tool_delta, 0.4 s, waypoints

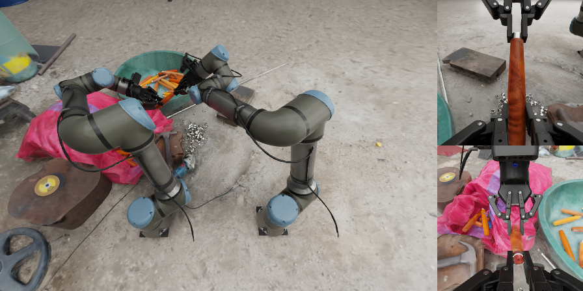R -230 656 761, -77 63 -1, -1 0 100, 17. L -326 723 761, 84 55 1, 1 0 -100, 25. Camera 1006, -2 84 55, 100 2 0

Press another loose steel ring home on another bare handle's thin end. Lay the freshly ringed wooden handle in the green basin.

R498498494501500500515 L502500500501499500476
